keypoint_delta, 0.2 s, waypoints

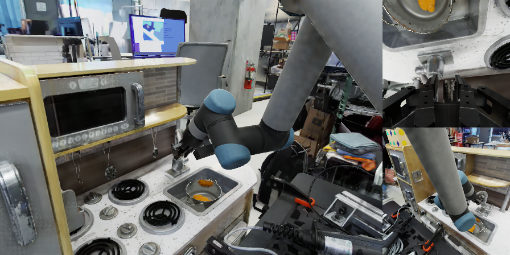R -18 377 718, -35 79 50, -81 1 -58, 28. Camera 499, 1 36 93, 100 -4 0

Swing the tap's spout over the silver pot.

R551488542455509463484509437
